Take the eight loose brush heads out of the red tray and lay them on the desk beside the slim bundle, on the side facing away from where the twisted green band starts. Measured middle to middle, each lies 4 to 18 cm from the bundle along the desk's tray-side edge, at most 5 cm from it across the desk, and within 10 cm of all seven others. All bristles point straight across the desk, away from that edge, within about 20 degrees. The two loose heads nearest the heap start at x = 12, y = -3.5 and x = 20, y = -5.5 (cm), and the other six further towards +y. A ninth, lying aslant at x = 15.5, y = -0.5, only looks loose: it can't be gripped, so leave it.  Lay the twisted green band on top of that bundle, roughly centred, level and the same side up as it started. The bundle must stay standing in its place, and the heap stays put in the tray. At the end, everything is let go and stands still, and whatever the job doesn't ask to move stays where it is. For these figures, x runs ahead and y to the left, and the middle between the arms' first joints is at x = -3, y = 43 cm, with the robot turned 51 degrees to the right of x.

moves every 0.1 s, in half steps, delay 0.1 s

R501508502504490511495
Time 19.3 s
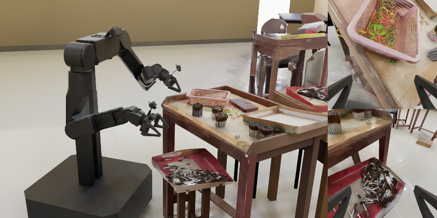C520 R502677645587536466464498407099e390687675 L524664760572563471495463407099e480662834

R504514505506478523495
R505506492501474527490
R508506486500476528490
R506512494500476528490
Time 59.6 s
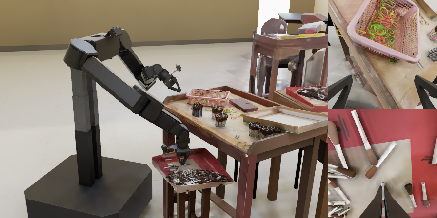C520 R524735672500600500489500599002e474632651 L524664760572563471495463407099e480662834

R494504500
R494504500
R494486500
R495468498
R484448497500482500500
R482430481501468497500
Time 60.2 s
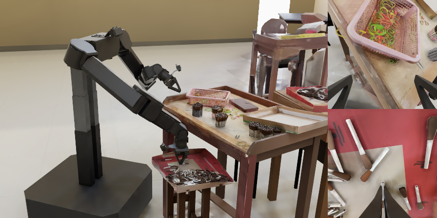C520 R521734675498600500486500599002e473631650 L524664760572563471495463407099e480662834

R497440469499480496500
R509464473499496496500e490478472
R512482491e493494488
R511486500
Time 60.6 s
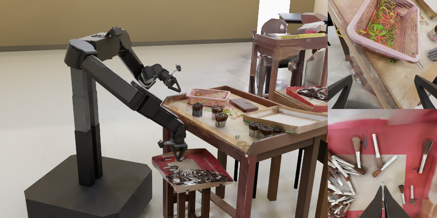C520 R519728671498600499475501597002e472625644 L524664760572563471495463407099e480662834

R509488497
R509486497
R509488495
R506490494
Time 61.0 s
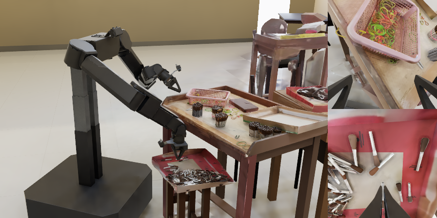C520 R519727673499600500475500597002e471626644 L524664760572563471495463407099e480662834

R505492490
R506494494
R507494495
R508494497
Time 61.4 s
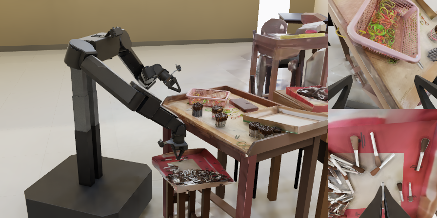C520 R519727672499600500475500597002e471625643 L524664760572563471495463407099e480662834

R504496499
hold
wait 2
R498476505500496500500
R493450511500494500500
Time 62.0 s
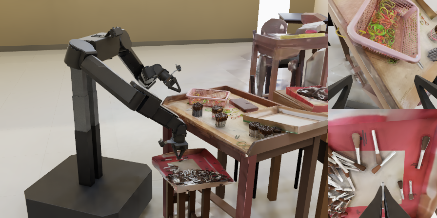C520 R520726672499600500475500597002e471624642 L524664760572563471495463407099e480662834

R491426522499492498500
R484420533501490497500
R475414549504486501500
R469410556503488501500
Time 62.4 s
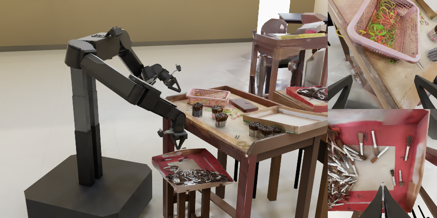C520 R518712675500600499471501596002e471615638 L524664760572563471495463407099e480662834

R472402557502488499500
R469400562504488501500
R469402560504488501500
R470404558504488501500
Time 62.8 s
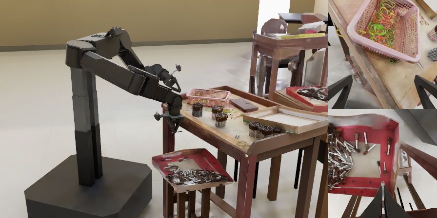C520 R514693684500600498465502594002e471604636 L524664760572563471495463407099e480662834

R478404561503490501500
R488406566503490501500
R519422580502488499500
R542436593502486499500
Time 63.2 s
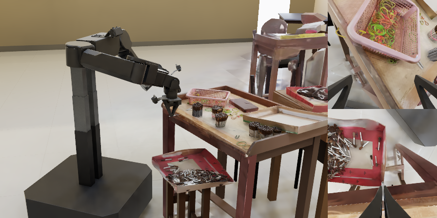C520 R511674694499600499461501592002e472593638 L524664760572563471495463407099e480662834

R557468579502490499500
R569488554501494497500
R562502535
R564510536498500501500e533494567
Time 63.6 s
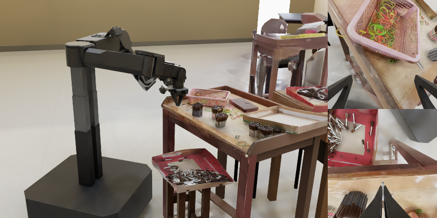C520 R521667707500600499453501589002e479589649 L524664760572563471495463407099e480662834

R561516544501494502500e532498571
R549514529
R542516517
R533524514499500503500
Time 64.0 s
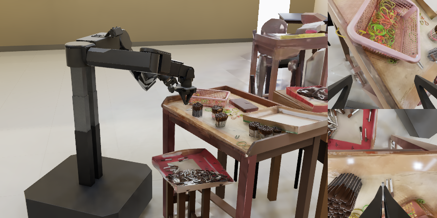C520 R531668714500600500450500587002e484589660 L524664760572563471495463407099e480662834

R528530518
R512530521
R503532514e510510526
R500532506e508508521
